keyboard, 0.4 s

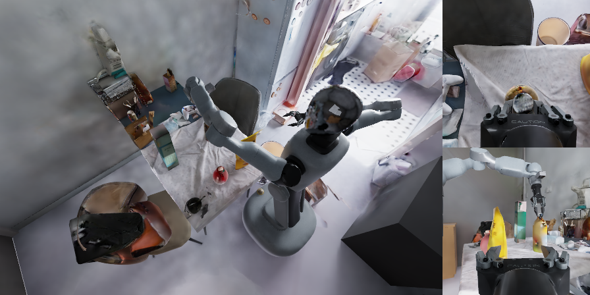R 433 1002 860, -96 0 -28, -28 0 96, 79. L -72 952 845, 20 97 16, 60 1 -80, 37. Camera 1201, 0 84 54, 100 0 0

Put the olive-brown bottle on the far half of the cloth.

L> d3 f2 w1 x37
